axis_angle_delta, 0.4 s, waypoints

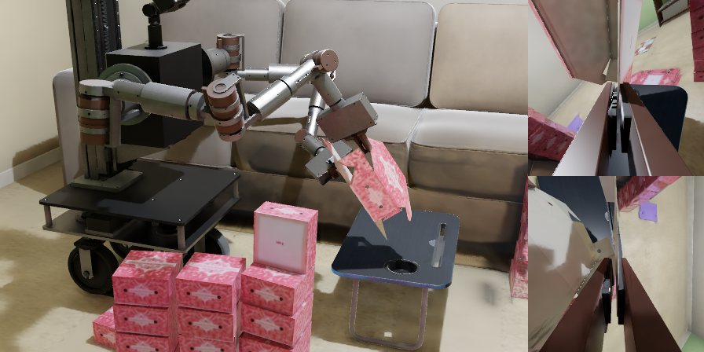R 645 -85 623, 51 26 -82, 86 -13 50, 4. L 565 82 467, 74 -64 -21, -62 -53 -57, 3. Camera 944 -1739 1142, -32 88 -34, 94 34 0

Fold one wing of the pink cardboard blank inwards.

right position: -0.6 0.2 -0.3; rotation: -0.51 -0.29 0.81 4.7; gripper: 0.2
left position: 0.0 -0.1 -0.1; rotation: 0.08 1.00 0.00 0.4; gripper: 0.0
